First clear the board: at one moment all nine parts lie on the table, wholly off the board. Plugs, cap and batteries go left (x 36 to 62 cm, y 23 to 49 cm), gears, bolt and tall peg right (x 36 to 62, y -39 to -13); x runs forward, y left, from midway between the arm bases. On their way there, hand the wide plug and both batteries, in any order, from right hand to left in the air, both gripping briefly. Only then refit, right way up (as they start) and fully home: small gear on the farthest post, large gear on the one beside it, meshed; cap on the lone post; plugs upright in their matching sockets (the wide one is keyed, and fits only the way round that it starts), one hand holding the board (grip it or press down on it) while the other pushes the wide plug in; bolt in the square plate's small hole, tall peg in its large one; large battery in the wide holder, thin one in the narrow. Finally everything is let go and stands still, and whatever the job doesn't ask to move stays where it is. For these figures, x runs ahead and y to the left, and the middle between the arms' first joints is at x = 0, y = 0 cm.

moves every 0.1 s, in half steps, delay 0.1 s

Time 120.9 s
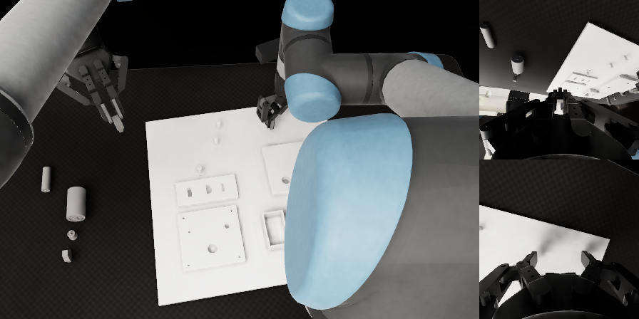C560 R525688382500600501591500542078 L442655361536570439586500551011

R508506501
R502504502
R502504502
R502504502
R502504500
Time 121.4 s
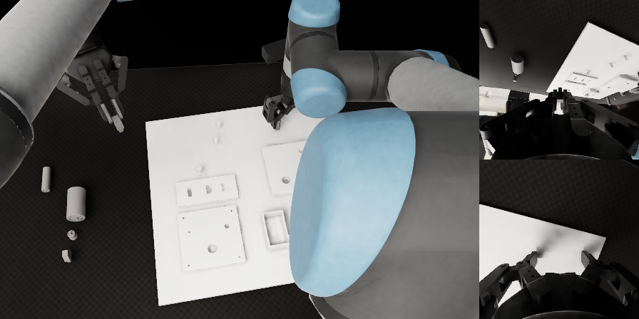C560 R526689382500600500591500542078 L442655361536570439586500551011

hold
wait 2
L488518501502506500490
L453562502502520502490
L413616502502540502490
L387650499500550502490
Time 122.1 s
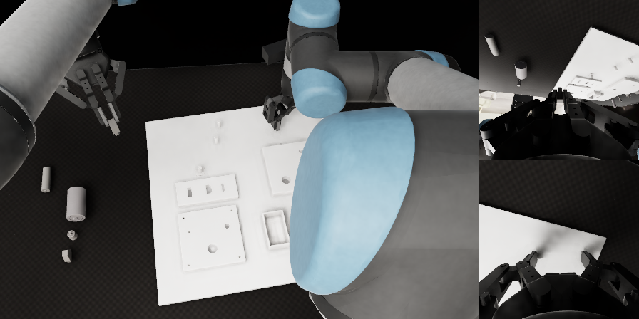C560 R526689382500600500591501542078 L435664361529572436591500541011

L390644495498550500490
L418604494498536500490
L458554497498518500490
L486520498
L498510498
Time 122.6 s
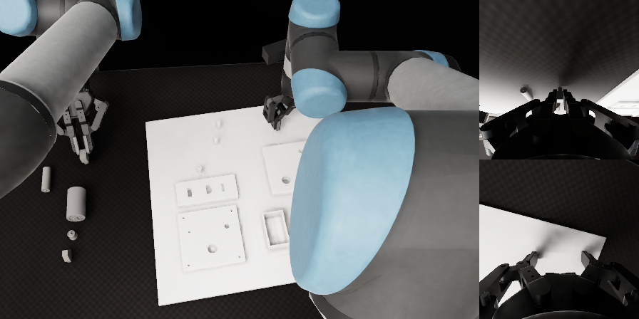C560 R526689382500600500591500542078 L420683361512572431599500517011

L498508498
L498508498
L498506498
L498504498
hold
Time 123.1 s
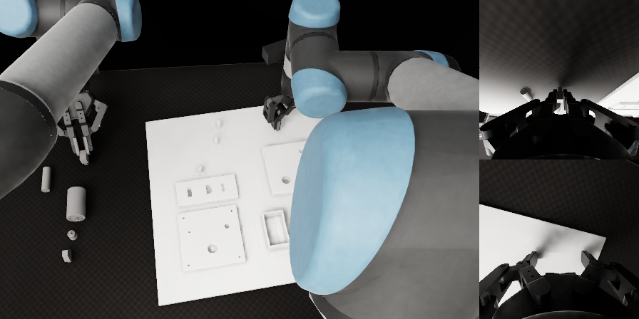C560 R526689382500600500591500542078 L419684360512571431599500517011

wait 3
L500502500
hold
L500504500
hold
hold
L500502500
hold
L500502500
L500502500
hold
hold
L500502500
L500504500
L500500500
hold
L500498500
hold
L500498500500500500519
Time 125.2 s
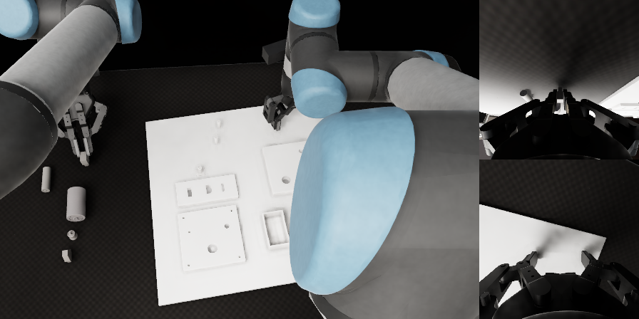C560 R526689382500600500591500542078 L419685360512571431598500517011

L500498500500500500519
L500498500500500500519
L500498500500500500510
hold
hold
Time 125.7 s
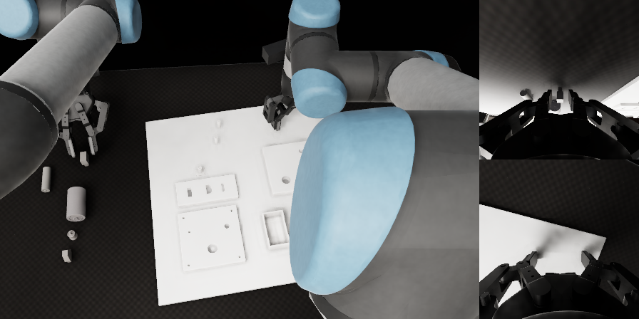C560 R526689382500600500591500542078 L419685360512571430598500517030

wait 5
L499490510
L498480520
L496470520510500501500
L497466512518500504500
L501470494532500506500
L504474484539500507500
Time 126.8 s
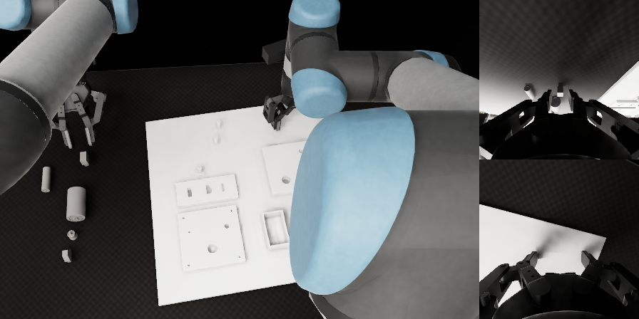C560 R526689382500600500591500542078 L419679363511577438598500517030

L504484484530500506500
L502488496514500502500
hold
hold
hold
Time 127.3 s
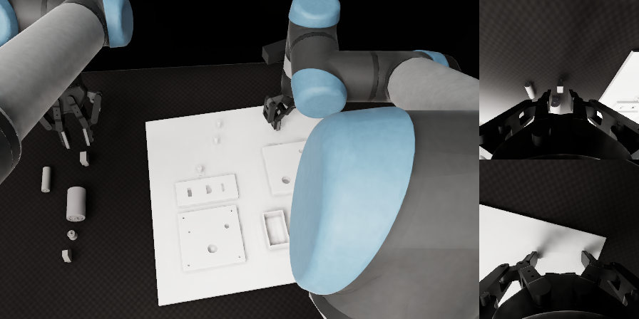C560 R526689382500600500591500542078 L419677361510585448598499518030

hold
L500500500502500502500
L502502500510502503500
L502504500518502504500
L504504500528502505500
L502500498536502506500
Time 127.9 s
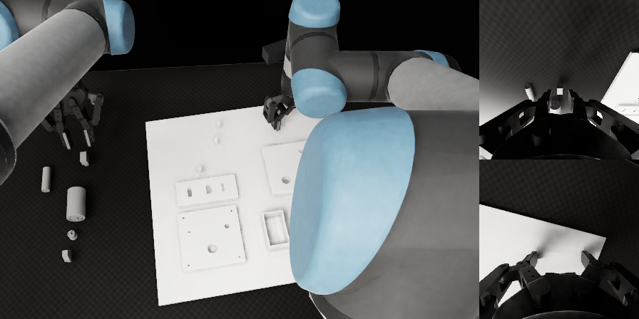C560 R526689382500600500591500542078 L419678361507590456599500517030

L503496494541502507500
L503492490543502507500
L503488488541500507500
L502486484539500507500
L500484484534500504500
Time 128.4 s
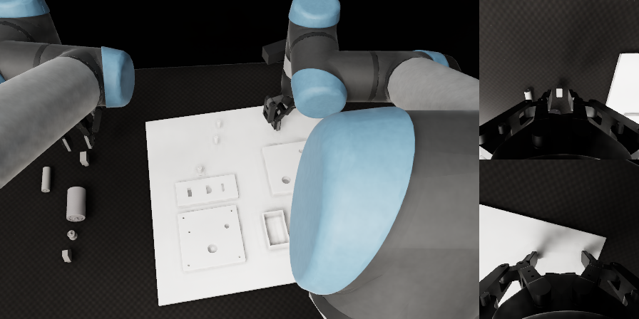C560 R526689382500600500591500542078 L420676359502599488599500516030

L500486484526500503500
L501490490516500502500
L501494494508500501500
hold
hold
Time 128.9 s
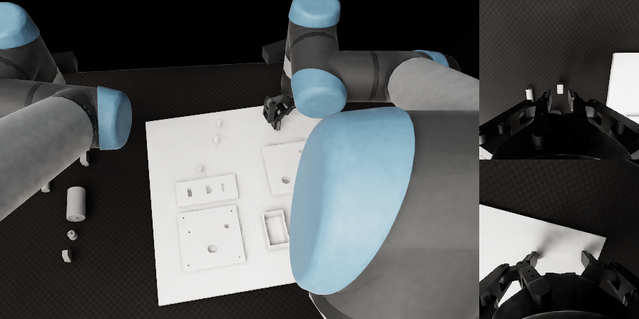C560 R526689382500600500591500542078 L420674357500600500599500516030

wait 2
L500522500
L500562500
L500580498
L500556498
L500520498
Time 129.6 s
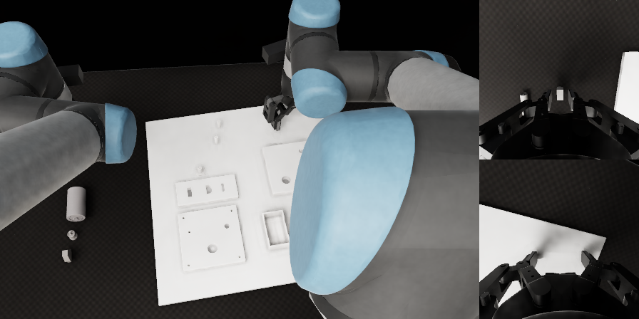C560 R526689382500600500591500542078 L420684357500600501599500516030

L500506498
L500506498
L500504500
L500504500
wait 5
L500500500500498500470
L500500500500498500470
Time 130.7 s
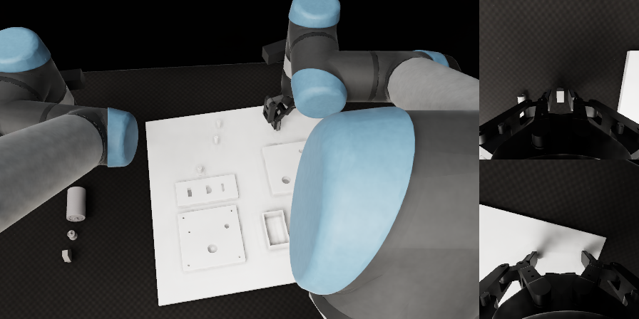C560 R526689382500600500591500542078 L420685357500600500599500516029

L500500500500498500470
L500500500500500500486
L500500500500500500489
L500500500500500500489
L500500500500500500489
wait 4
L506480499
L510462497
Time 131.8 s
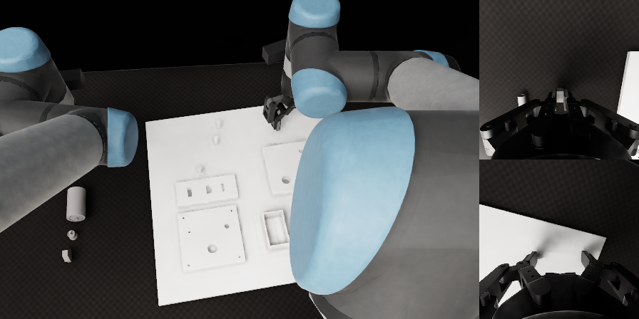C560 R526689382500600500591500542078 L420684357500600500599500517011

L529444493
L546440489
L554444488
L548454488
L527474493
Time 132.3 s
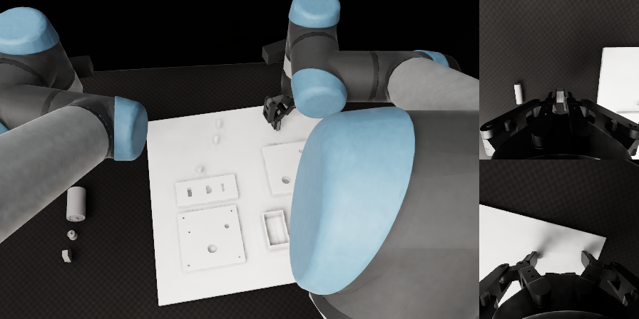C560 R526689382500600500591500542078 L429673355500600500599500517011

L511486495
L500496498
L500496498
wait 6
R500502500
hold
R500504500
hold
hold
hold
R500502500
R500504500
hold
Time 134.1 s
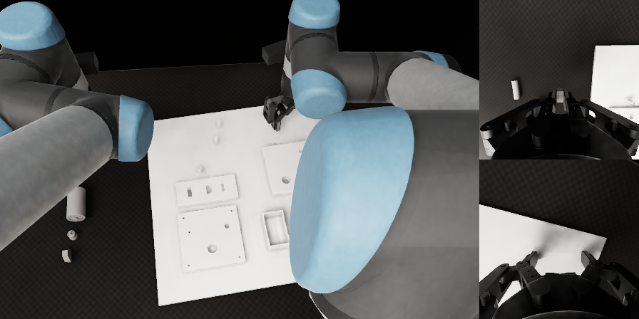C560 R526690382500600500591500542078 L430671354500600500599500517011

hold
R498502500
hold
R500504500
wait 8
L532506498
L614518488
L709534467
L763544439
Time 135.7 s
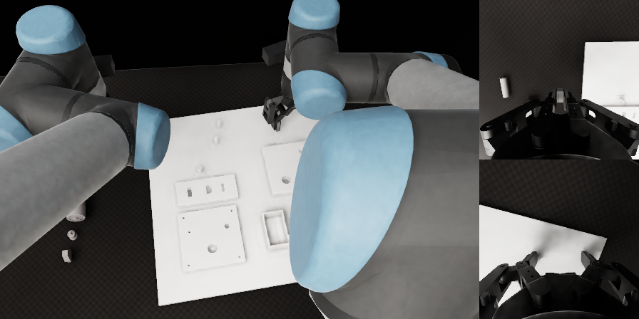C560 R526690382500600500591500542078 L448674352500600501599500517011

L749544423
L675534434
L581518465
L519508490
L500506500
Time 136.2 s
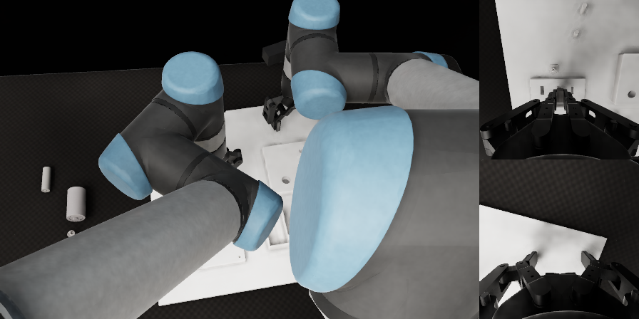C560 R526690382500600500591500542078 L483680340500600501599500516011

L500504502
L500504502
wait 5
L500502500
hold
L498504500
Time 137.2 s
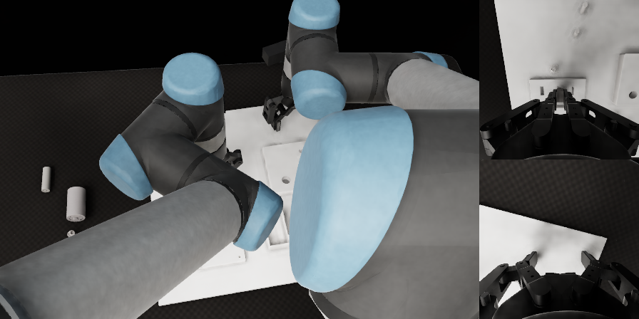C560 R526690382500600500591500542078 L483680341500600501599500517011

L498504500
L498504500
L500504498
hold
L500504500
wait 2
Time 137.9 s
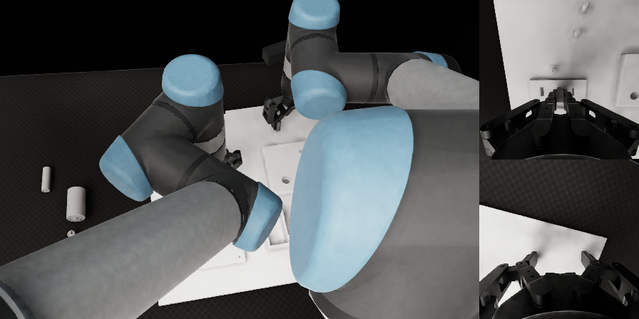C560 R526690382500600500591500542078 L482681341500600500599500517011

L500502500
hold
L500504498
L500504498
L500506498
L500506500
L500506500
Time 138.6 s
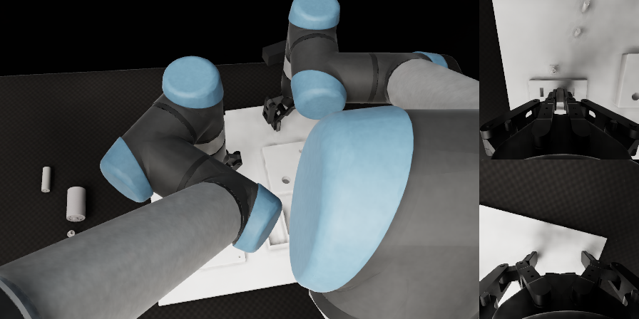C560 R526690382500600500591500542078 L482682341500600501599500517011

L500506500
L500506500
L500506498
hold
hold
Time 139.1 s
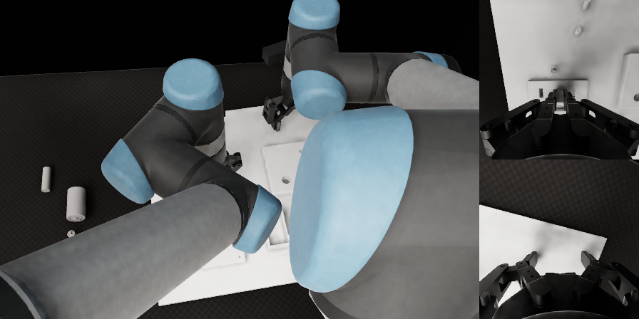C560 R526690382500600500591500542078 L482683341500600500599500517011

hold
L500502500
hold
L500504500
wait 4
L500504500
hold
L500500500
hold
L500498500
hold
L500498500500500500516
L500498500500500500516
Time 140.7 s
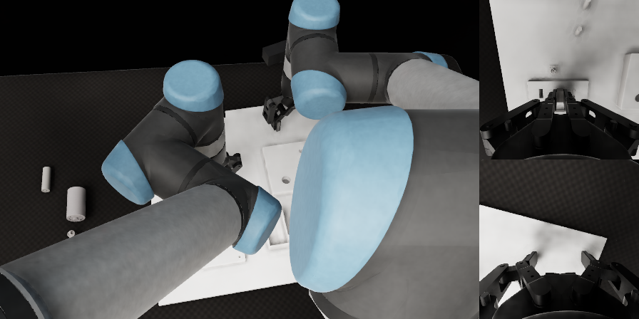C560 R526690382500600500591500542078 L482683341500600500599500517011

L500498500500500500516
L500498500500500500508
hold
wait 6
L500484500
L500468500
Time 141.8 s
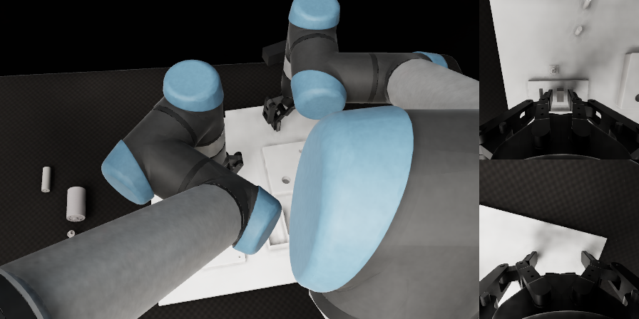C560 R526690382500600500591500542078 L482683340500600500599500517027

L491450495
L481444490
L466446482
L458452479
L456464479
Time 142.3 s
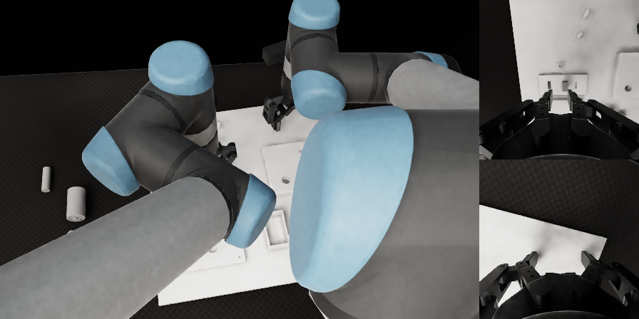C560 R526690382500600500591500542078 L478671338500600501599500516027

L462470481
L477486487
L489496493
L496504498
L496504498
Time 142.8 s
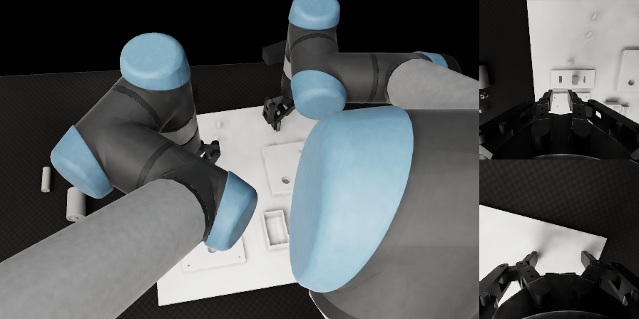C560 R526690382500600500591500542078 L473667336500600501599500516027

hold
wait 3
L465504490
L378512461
L281522415
L233530371
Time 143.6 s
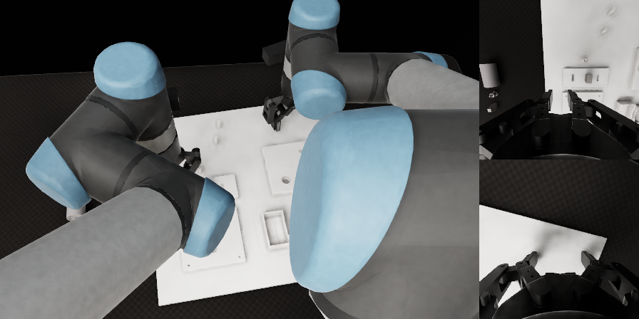C560 R526690382500600500591500542078 L454670329500600500599500517027

L262532355500502500500
L341526382
L428512441
L484502486
L502498504
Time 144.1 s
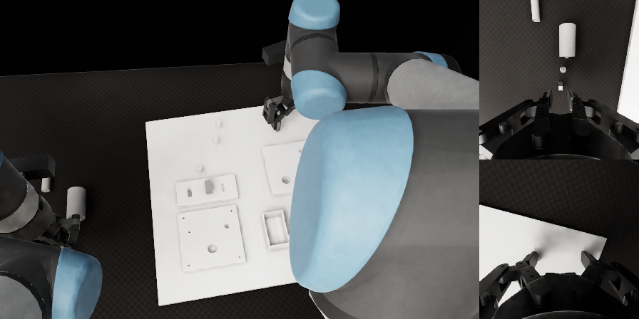C560 R526690382500600500591500542078 L421675307500600500599500516027

L502498502
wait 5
L502522504
L502562502
L500578500
L500552496
L500518496
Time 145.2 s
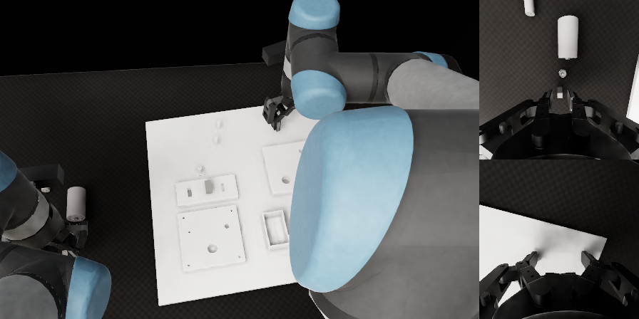C560 R526690382500600500591500542078 L421685308500600500599500516027

L500502496
L498502496
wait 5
L500500500500500500473
L500500500500500500473
L500500500500500500473
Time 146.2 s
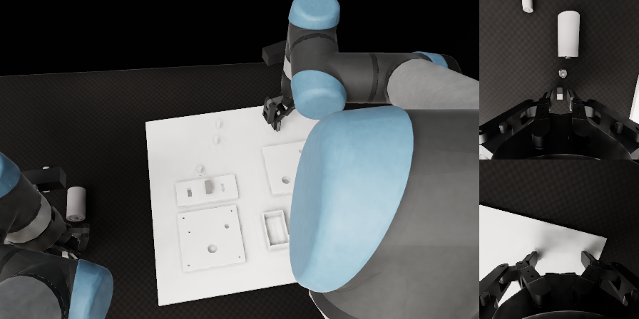C560 R526690382500600500591500542078 L421685308500600500599500516011

L500500500500500500488
L500500500500500500491
L500500500500500500491
L500500500500500500491
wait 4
L504482502
L507462505
L526444517
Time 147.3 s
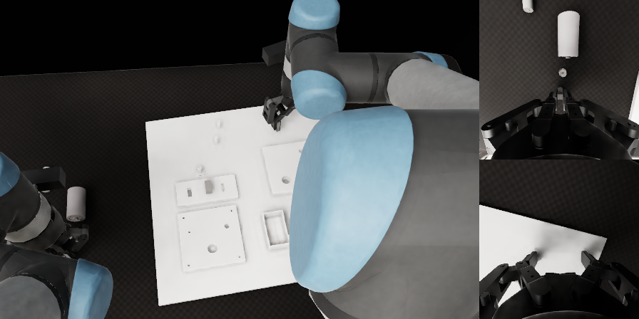C560 R526690382500600500591500542078 L421682308500600500599500516009

L541442525
L549448530
L543456527
L526476519
L511488509
